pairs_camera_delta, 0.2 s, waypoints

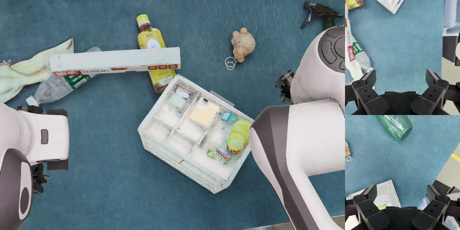R 250 1 843, 12 25 96, 60 75 -27, 85. L -236 69 799, 1 19 98, 6 98 -19, 85. Camera 1110, 0 -22 -98

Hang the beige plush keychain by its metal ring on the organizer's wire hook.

R: position x=-5 y=-49 z=+42 rotation rx=-6.4 ry=-4.6 rz=-35.9
